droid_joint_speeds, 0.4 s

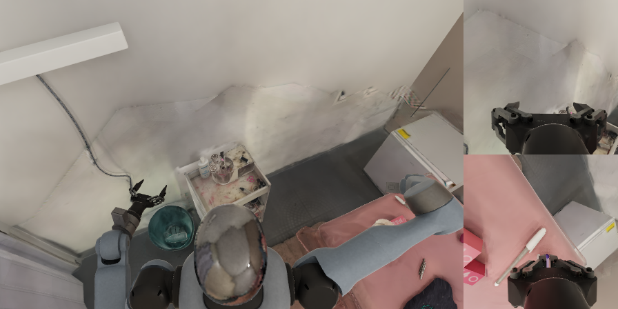R joints -101 -34 6 74 37 -4 -16, 391 -802 275, 24 -49 -84, 91 -19 37, 7. L joints 96 -63 -71 -135 -41 35 24, 418 317 427, 92 -28 -27, -28 -96 3, 103. Camera -101 -11 1398, 55 1 -83, -2 -100 -2

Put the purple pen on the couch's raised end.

[0.00, 0.00, 0.00, 0.00, 0.00, 0.00, 0.00, 0.79, 0.00, 0.00, 0.00, 0.00, 0.00, 0.00, 0.00, 0.00]
